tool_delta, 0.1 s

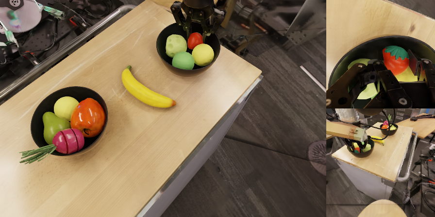R 93 501 483, 9 99 -7, 91 -11 -40, 40. Camera 553, 0 89 46, 100 0 0

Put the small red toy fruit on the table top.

R490494437502500500460
